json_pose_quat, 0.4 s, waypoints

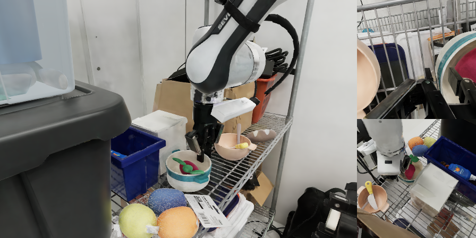R 671 -97 55, 0 2 -100, 6 100 2, 29. Camera 350 344 380, 65 -67 -36, -73 -69 -1
{"arm": {"position": [0.671, -0.097, 0.055], "rotation": [0.001, -0.031, -0.999, -0.008], "gripper": 0.029}}

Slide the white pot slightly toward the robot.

{"arm": {"position": [0.673, -0.097, 0.052], "rotation": [0.003, -0.036, -0.999, 0.000], "gripper": 0.030}}
